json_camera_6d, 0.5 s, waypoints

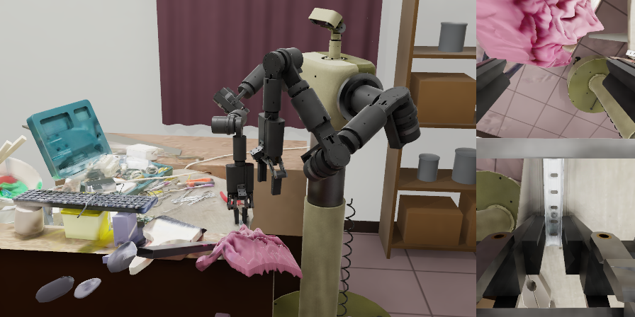R 8 215 1867, 1 96 27, -99 6 -15, 15. L 83 81 1425, -2 94 34, -35 -33 88, 78. Camera 857, 0 -94 -34
{"right": {"position": [0.008, 0.215, 1.867], "rotation": [0.158, 0.267, -0.951, -0.987, 0.055, -0.148], "gripper": 0.015}, "left": {"position": [0.083, 0.081, 1.425], "rotation": [-0.935, 0.106, -0.337, -0.353, -0.327, 0.876], "gripper": 0.078}}

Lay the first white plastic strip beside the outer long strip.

{"right": {"position": [0.009, 0.187, 1.857], "rotation": [0.157, 0.269, -0.950, -0.988, 0.055, -0.147], "gripper": 0.010}, "left": {"position": [0.083, 0.081, 1.425], "rotation": [-0.935, 0.108, -0.338, -0.355, -0.327, 0.876], "gripper": 0.078}}
